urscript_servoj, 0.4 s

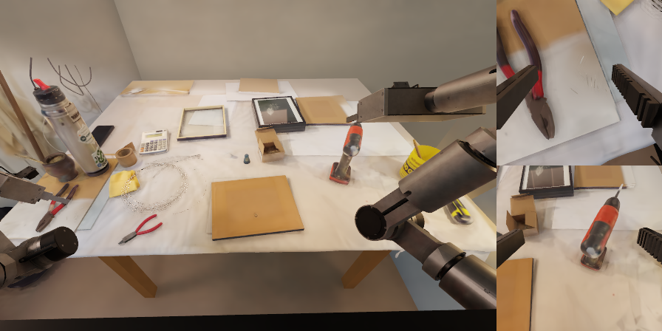R joints 166 -110 -74 -112 -33 130 -28, 580 -290 300, 76 0 -65, 0 -100 0, 92. L joints -132 -80 65 -109 -10 134 39, 529 546 92, 38 -14 -92, -36 -93 0, 60. Torso joints 618. Base. Head 0 45. Camera 144 4 573, 72 -1 -69, -2 -100 -1
servoj([2.8919, -1.9246, -1.2998, -1.9623, -0.5726, 2.2639, -0.4906]) # right
rq_move(0) # right
servoj([-2.3070, -1.4037, 1.1296, -1.8967, -0.1733, 2.3380, 0.6881]) # left
rq_move(90) # left
set_torso([0.618])
set_base([0.000, 0.000, 0.0000])
set_head([-0.0002, 0.7858])

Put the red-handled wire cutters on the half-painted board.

servoj([-2.2426, -1.3703, 1.3070, -2.0034, -0.3032, 2.3114, 0.5235]) # left
rq_move(89) # left
set_head([-0.0001, 0.7838])
